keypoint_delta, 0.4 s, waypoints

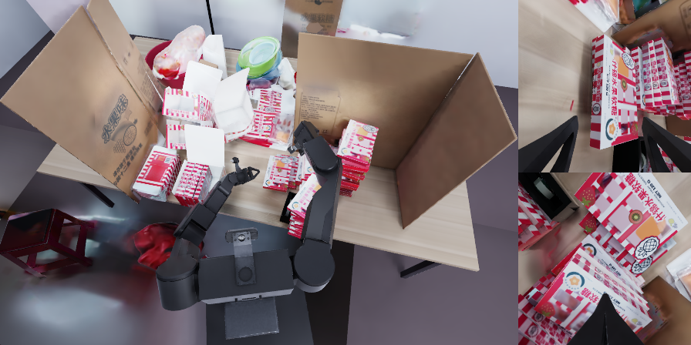R 187 1154 778, -10 99 -8, -56 1 83, 0. L -56 1258 731, 71 48 51, 62 -78 -12, 62. Camera 1390, -2 86 51, 100 2 0

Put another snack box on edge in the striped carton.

R498501500503500495498500503 L511518504505482501508496501
